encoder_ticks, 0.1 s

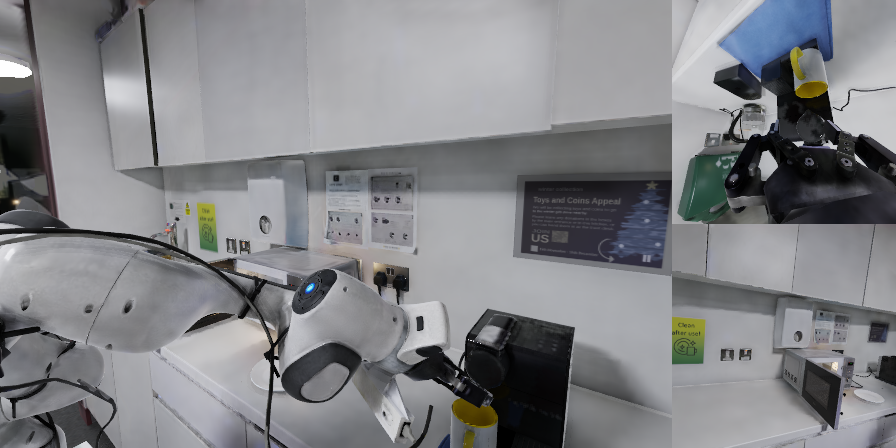R joints -118 39 66 -108 -24 171 -17, 438 -646 215, 68 -42 -60, 55 84 3, 76. Camera -101 -770 560, 80 58 -14, 58 -81 -2
703,2496,2801,815,1780,3995,1857,76

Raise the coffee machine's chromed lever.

642,2768,2981,912,1771,3861,1569,81
